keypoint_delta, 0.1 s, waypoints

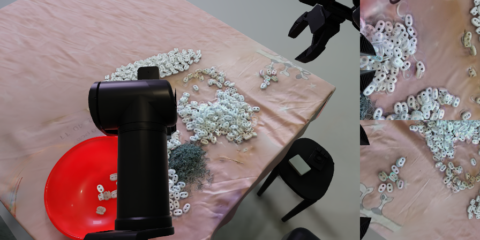R 328 605 616, -41 91 1, 2 -1 100, 94. L -66 667 365, 1 95 31, 100 -3 4, 21. Camera 722, -1 85 53, 100 1 0

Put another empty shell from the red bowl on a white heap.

R500500501500499499501500499 L502506502512500501486501500
